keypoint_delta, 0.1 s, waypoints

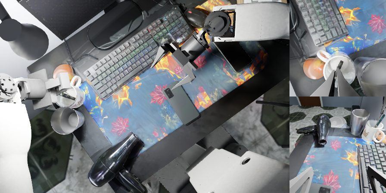R 60 711 114, -67 42 -62, -68 0 73, 89. L -260 734 73, 40 91 8, 22 -1 -97, 4. Camera 904, 0 100 7, 100 0 0

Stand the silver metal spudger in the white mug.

R500500501503501496496500502 L497515501502500507504499499
